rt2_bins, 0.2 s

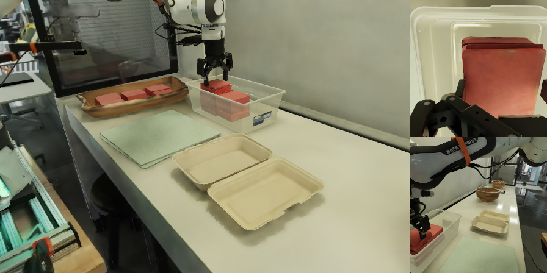R 741 74 111, 1 -1 -100, 100 -10 1, 88. Camera 25 -689 409, 58 68 -45, 75 -66 -5

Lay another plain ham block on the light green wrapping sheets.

0 127 134 149 131 128 128 0
